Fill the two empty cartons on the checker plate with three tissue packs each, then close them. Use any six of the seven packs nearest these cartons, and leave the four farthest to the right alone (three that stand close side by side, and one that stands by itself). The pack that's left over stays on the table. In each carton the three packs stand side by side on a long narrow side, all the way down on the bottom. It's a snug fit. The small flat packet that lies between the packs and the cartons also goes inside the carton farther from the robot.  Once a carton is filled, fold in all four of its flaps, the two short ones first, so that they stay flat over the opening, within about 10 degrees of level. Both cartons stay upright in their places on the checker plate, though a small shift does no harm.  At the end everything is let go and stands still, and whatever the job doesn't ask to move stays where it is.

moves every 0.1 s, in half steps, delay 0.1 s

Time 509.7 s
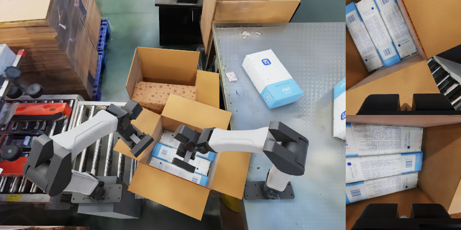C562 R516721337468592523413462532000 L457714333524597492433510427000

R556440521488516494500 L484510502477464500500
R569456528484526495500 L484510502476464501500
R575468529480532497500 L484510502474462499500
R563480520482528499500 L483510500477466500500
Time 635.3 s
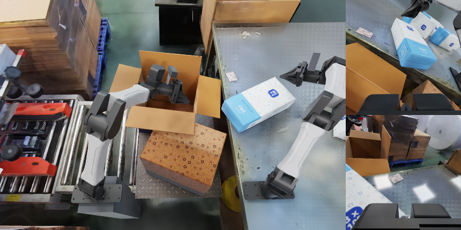C562 R636700407421532552548479585000 L523706376595531500516451414000

R559550462478516511500 L589494498528502497500
R551554459478516511500 L586494495528502497500
R517558467480506510500 L587494492526502495500
R485562474484498509500 L587492489525502493500
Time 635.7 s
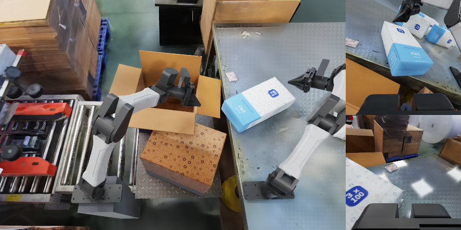C562 R645706403425533557555485582000 L534705372596529498511458410000

R464566482489492508500 L586492490525502493500
R465556487490492507500 L585492486524502492500
R472532496495492504500 L585494483524500492500
R483514500 L584494482523500490500
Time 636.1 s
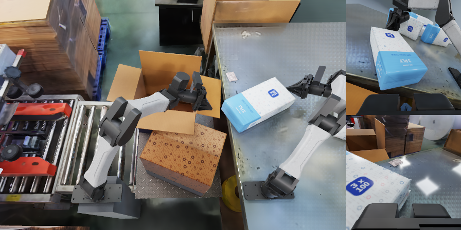C562 R644714400423534554555491583000 L547703366597526496505466406000

R486506498 L586504480523500490500
R486502498 L582512486520500490500
R486500498 L574518492518498491500
R488500497 L557516499515496494500
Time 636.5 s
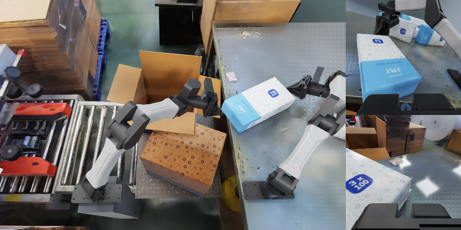C562 R643715400422533553554490584000 L559704359597522493499473404000

R490500497 L538522514512494496500
R492500496 L525524526509492496500
R496500495 L520526533509492496500
L516530528506492498500
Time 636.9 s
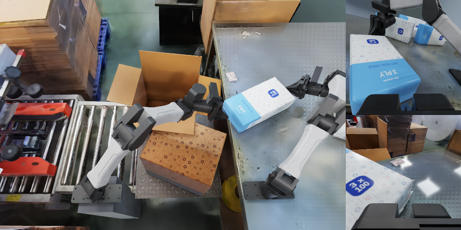C562 R642715400422533552553491585000 L563708357598520493498476403000

L515526526507494500500
L515520526507494500500
L515516526506494498500
L514518525506494498500
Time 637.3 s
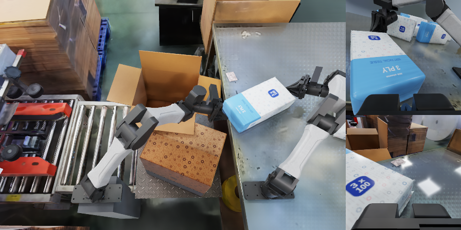C562 R642715400422534552553492585000 L564711358598521493499476403000

L513522523506494498500
L513520520506494501500
L512512519506494501500
L510506520507494500500
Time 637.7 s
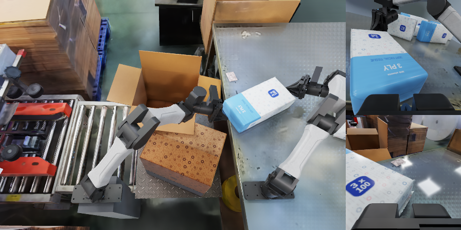C562 R642715400422534552553492585000 L565713359598520493499476403000

L510504520506494498500
L510504520506494498500
L509504518504494499500
L506506515504496499500
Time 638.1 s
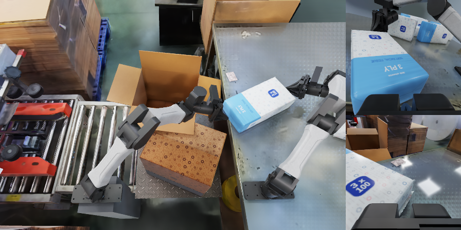C562 R642715400422534552553492585000 L565713359598520494499476403000

L503506510
L502506506
L501504502
hold
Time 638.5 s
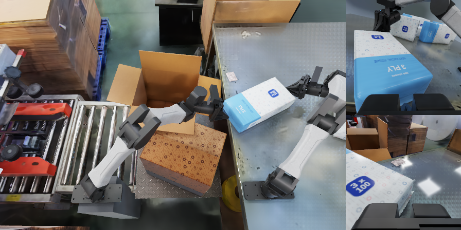C562 R642715400422534552553492585000 L566714361598520496500477403000

hold
hold
R487500492 L514498509
R472500486 L529498515
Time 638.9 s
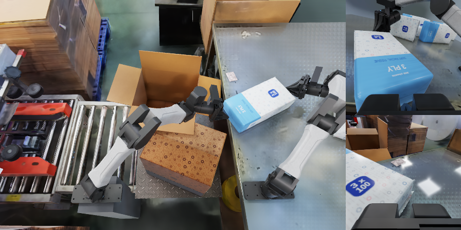C562 R642716400421533552553492585000 L566714361598520496500478402000

R466494485498500501500 L526492518503498500500
R469472496500498497500 L514494515503494500500
R460470490491496504500 L507488520506490498500
R450470483487494510500 L505480526508488497500
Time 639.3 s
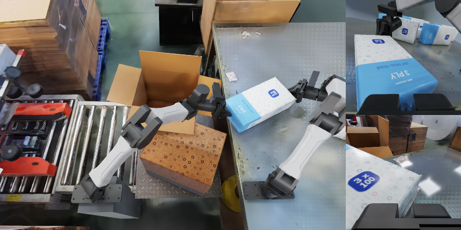C562 R640719397422533553553492584000 L569713363598518495498479402000

R445470474486494511500 L502478529508488497500
R441470465484492512500 L497476532506488498500
R439470453482492513500 L491476534503488498500
R438470442479492516500 L485478534502488499500
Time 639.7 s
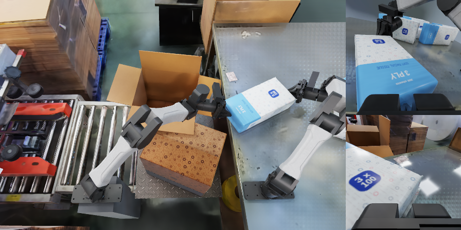C562 R640719397422534553552488584000 L569713363598518494498479402000

R437470430472496519500 L476478538500488500500
R432468424467498523500 L471478545498486501500
R428468419462500526500 L469480549500482503500
R425466421461500527500 L469480551500480503500
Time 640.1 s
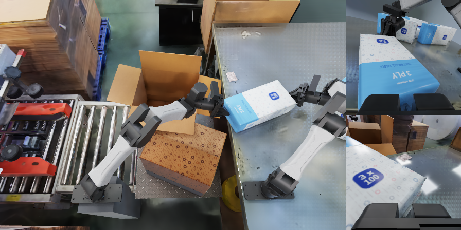C562 R640719390424536553553489584000 L566713365598518492496477403000

R422464426460500530500 L471480547501478504500
R420464430461500532500 L476480541501480504500
R420462438464500532500 L483480530501482504500
R423462445466500531500 L490480517501486502500
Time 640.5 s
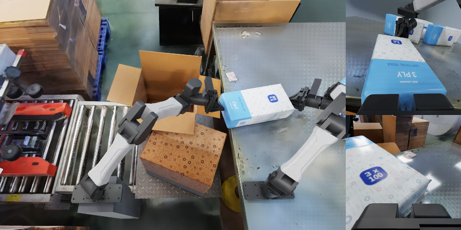C562 R639719384424538552554494584000 L561713372598518497501477403000

R427460457472500529500 L501478502501490502500
R432460466475500527500 L508478491501492502500
R443462475481500522500 L506482491500492503500
R455464484488500517500 L501490492498492504500
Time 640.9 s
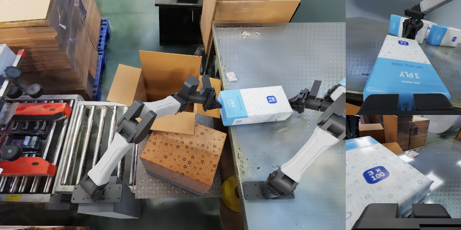C562 R638719381424538552555497583000 L560713375598518500504477403000

R466466488490500513500 L497496492495492506500
R473466491493500510500 L491500494494492509500
R482466493494500509500 L482500493494492509500
R488464494494500509500 L477500493493492510500
R494462495496500508500 L474500492493492510500
R499462498497502510500 L471496492493494508500
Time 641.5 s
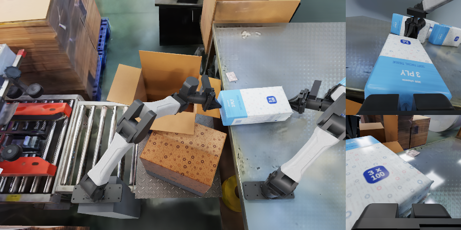C562 R638718381424540551555498584000 L559715375598520502507476403000

R503468500499502508500 L470488490495496506500
R508474501500502507500 L472474489495498504500
R512480503502502506500 L474456492
R511488504504502505500 L480446497
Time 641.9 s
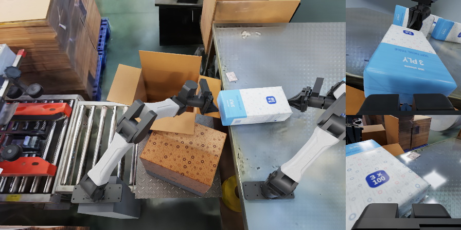C562 R638715381423540550554500584000 L556720374597524503509473404000

R508492504504502505500 L483444500
R508492504504504505500 L486446501
R509492506505504504500 L484452499
R510492507505504504500 L486452498
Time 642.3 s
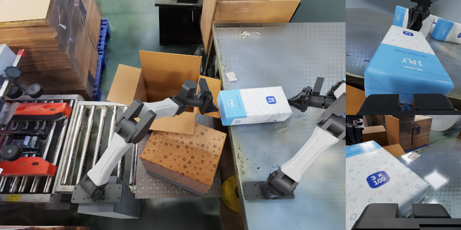C562 R638715380422539549554501584000 L556719374597524503510473404000

R510492507505504504500 L486454498
R509492506504504502500 L490454500
R505492504 L493464500
R501494504 L495484496
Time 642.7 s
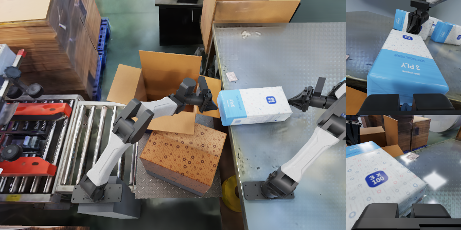C562 R639715381422538550555501584000 L554714374597523504510475404000

R500496503 L497506492
L497520490494502505500
L497522490494502505500
L500516493
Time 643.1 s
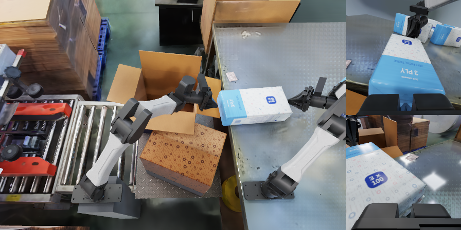C562 R639714381422537551555501583000 L554712374597523504510475404000

L501512494
L502508496
L502508496
L502508496
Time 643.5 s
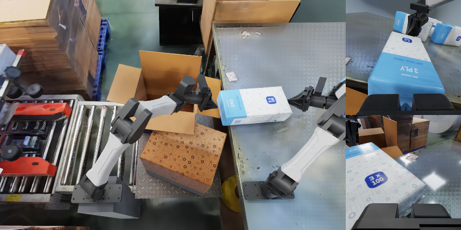C562 R639714381422537551555501583000 L554712374597523504510474404000

L503506498
L502506499
L502506499
L502506499
L502506499
L502506499
L503506500
L501506502
L501506502
R496488498507502502500 L508496507510504497500
R492478496512506506500 L514484509522508493500
R479478496510506507500 L527484512522508493500
R471478495510504503500 L535482513518506494500
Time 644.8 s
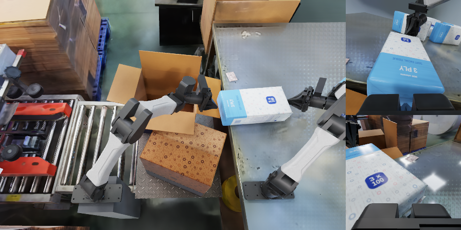C562 R638715381422535552556501583000 L554712374597523503508476403000

R468476497505502504500 L536476508516504491500
R462474493498500511500 L534476495514506492500
R454474492493500518500 L534476485512506493500
R443474491489498521500 L537468482516506491500
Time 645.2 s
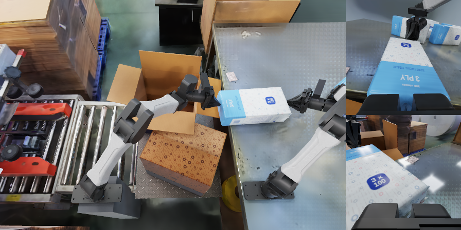C562 R637714379423535554557500582000 L557710376598520502506481402000

R435472487487498525500 L541458481518508487500
R426468486483496528500 L547448477521508484500
R429464486485496526500 L549440478521508481500
R430462488487496525500 L547432479523508480500
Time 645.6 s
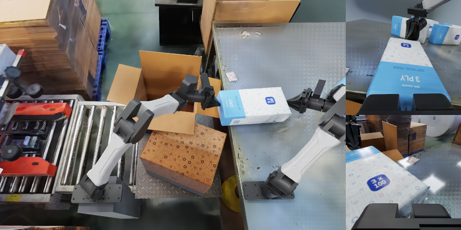C562 R636714379423534554558502582000 L557710376598520502506482402000

R430456490488498527500 L548420481524510479500
R430450490491498527500 L550408480527510477500
R430444490491498527500 L550400480528510474500
R431436492492498529500 L548392481529510473500
R432432494494498525500 L547386482528512474500
R435428494495498524500 L544382482527512472500
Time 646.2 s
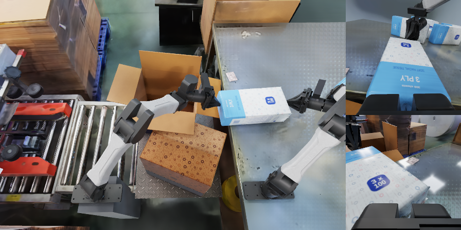C562 R636714379423534554558501582000 L557710376598520502506482402000

R437422493499498521500 L542376483528512471500
R437422493497498520500 L541372481528512471500
R427424490496496521500 L540368480528512471500
R420426488493496523500 L539364478527512472500
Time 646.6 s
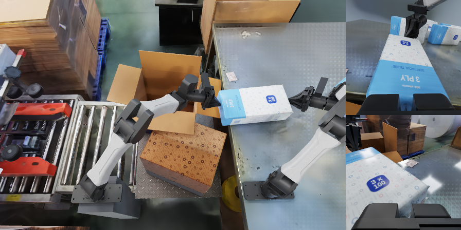C562 R636709380424534555558497582000 L558710375598520501505482402000

R410428483489494526500 L526360478522514473500
R412440484488494527500 L526360481522514473500
R415452484486494528500 L530358483524512472500
R421462485485494529500 L532356486527510469500
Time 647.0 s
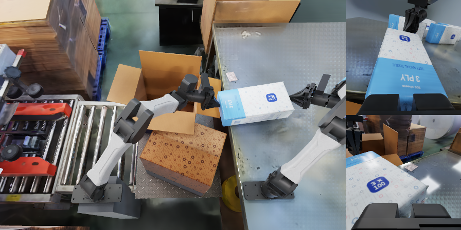C562 R634704380424535555557494582000 L556711374598521498503479402000

R424466482485496529500 L535354486529508468500
R425466484485496529500 L536354485529508468500
R425466484485496529500 L536354485529508468500
R425464484486496528500 L536354488529508468500
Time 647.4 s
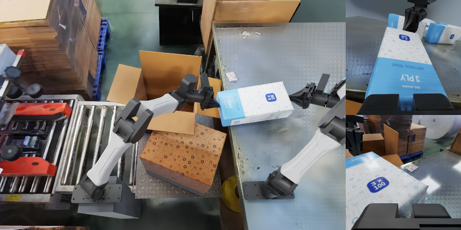C562 R634704380424535555557494582000 L556711374598521498502479402000

R425464484486496528500 L536354488530508470500
R425464484486494528500 L536354488530508470500
R426462486486494528500 L538354487530508470500
R426462486486494528500 L538352487530508470500
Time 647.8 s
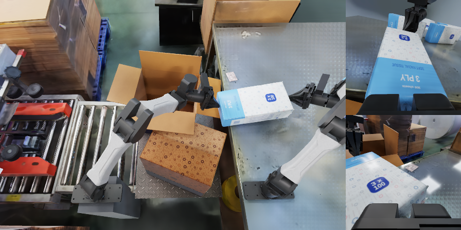C562 R634704380424535555557495582000 L556711374598521498502478402000

R426462486486494528500 L538352487530508470500
R426462486488494527500 L538352487531508469500
R500500500500500500500 L500500500500500500500
hold
R496498501 L502494499
R492496499 L506486501505500496500
R489494498 L506488501505500496500
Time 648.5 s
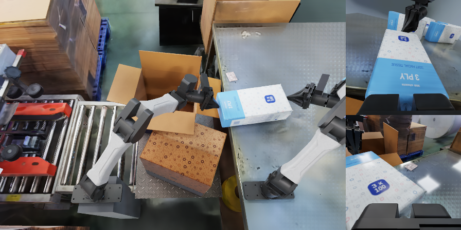C562 R635705380425536555557493582000 L556712374597522497502477403000

R489494498 L506488501505500496500
R489494498 L506488501
R489494498 L506488501
R489494498 L506488501
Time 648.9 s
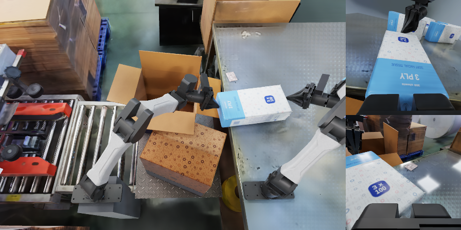C562 R635705380425536555557493582000 L556712374597522497502477403000

R489494498 L506488501
R490496497 L504490502
L503490500
L501492502
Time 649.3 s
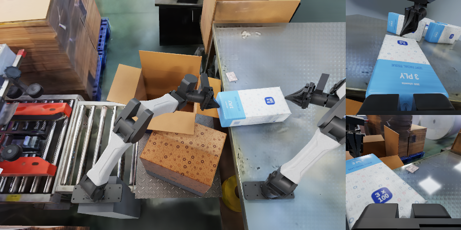C562 R633704380423534555557496582000 L556711374598521497502477403000

R504502499 L501494502
R504502499 L501494502
R516514501499498496500 L492494499491494492500
R526524501496498495500 L485494496482486483500
R527536499495496494500 L484494495473482478500
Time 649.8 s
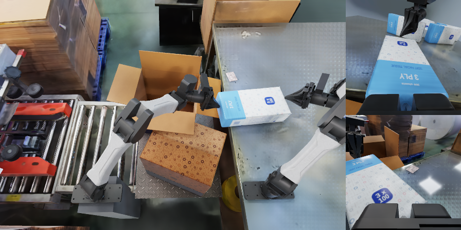C562 R634702381423534555557495582000 L556713373598518498502476403000

R521552494491494494500 L487482500468476474500
R516564488488492494500 L497456510471474469500
R515564486490492493500 L502450516472472466500
R503552488491494492500 L513458518478478474500
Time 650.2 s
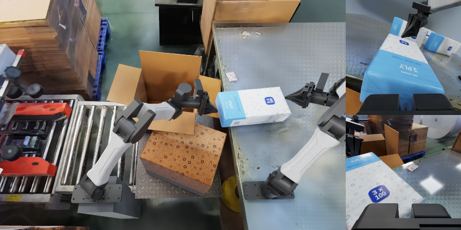C562 R635706381422534553555497583000 L554714370600509504507460409000

R491550484493494490500 L525470516485484484500
R481546482490492493500 L526480508492490489500
R472540476482490493500 L527488502495494494500
R464540472476488495500 L518494501496496495500
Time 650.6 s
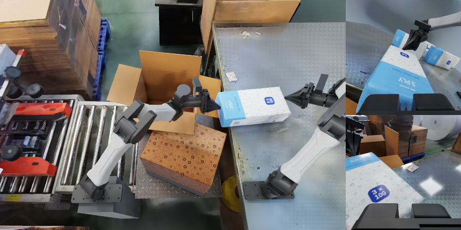C562 R634706381422533554556496583000 L557709371600502509509456411000

R453538468472486499500 L518488501498496494500
R438536464468484501500 L508486507498496494500
R423532461464482505500 L498486514498496494500
R407530457460480507500 L486484521498496494500
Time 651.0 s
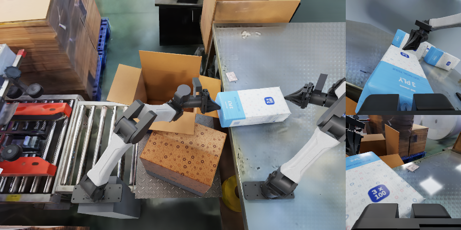C562 R634706381422534553555495583000 L557709371600502509509454412000

R393530455457478510500 L475482527498494494500
R383528455457476513500 L471478527499494496500
R378524455456476515500 L471474522499496496500
R381520455458478514500 L480462510
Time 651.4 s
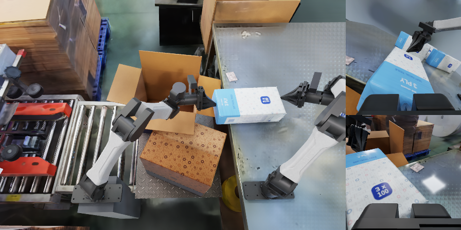C562 R628706381421538548550496586000 L550709377599501512511452413000

R381516455458478514500 L489452498501500494500
R383514458462478513500 L493444490501504492500
R385510461465478514500 L496434481501508492500
R387508463468480514500 L496428475501510492500
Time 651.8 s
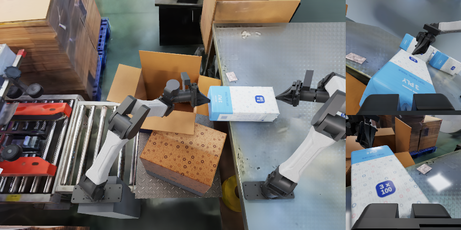C562 R623706381420542542546498589000 L545709381599502515514451414000

R387506463468480514500 L497422472500510493500
R388500465470480513500 L497412470500512493500
R388496465472482513500 L497402467500514490500
R389488466475482514500 L499396466502514489500
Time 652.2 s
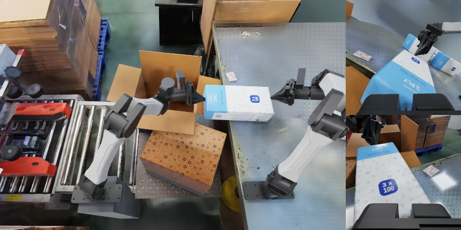C562 R617706381419546536541500591000 L539709383599504517516448416000

R389480469479482516500 L498388464503516488500
R385472471482482516500 L497380462505518486500
R383464471484484519500 L494374462506518485500
R376460469484482522500 L484378459504520485500
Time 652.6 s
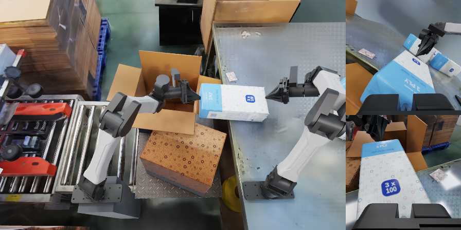C562 R606703380416547528533502594000 L534704383599504515515444418000

R393464471489484518500 L467394463500520487500
R421466479495488514500 L436436476491516494500
R430468483498490511500 L414476482481512502500
R424478485501486512500 L394498495474508505500
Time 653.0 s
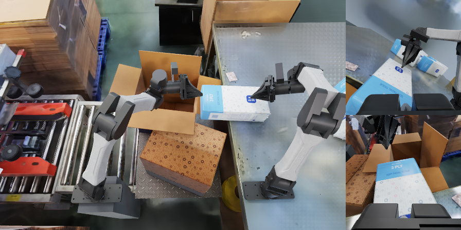C562 R590699378410541517523509597000 L530692378600498506504444417000

R409488486502482513500 L388498497474506505500
R427496490503484510500 L412486494480506503500
R432496496507486512500 L419480486481506502500
R432496499511484512500 L417478483481506502500
